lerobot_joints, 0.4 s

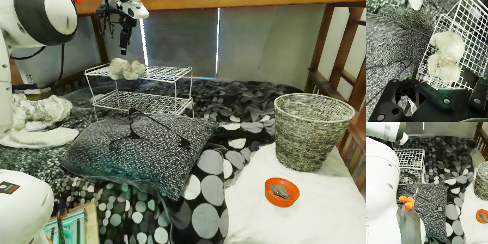R joints 55 22 -3 -68 22 102 70, 370 629 468, -16 38 -91, 38 88 30, 88. Camera 230 -347 621, 33 81 -49, 92 -40 -4
{"j1.pos": 54.7, "j2.pos": 22.2, "j3.pos": -2.6, "j4.pos": -68.1, "j5.pos": 21.8, "j6.pos": 102.3, "j7.pos": 69.8, "grip.pos": 99}

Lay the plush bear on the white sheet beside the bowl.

{"j1.pos": 55.3, "j2.pos": 28.8, "j3.pos": -2.3, "j4.pos": -56.5, "j5.pos": 22.0, "j6.pos": 96.9, "j7.pos": 77.6, "grip.pos": 100}
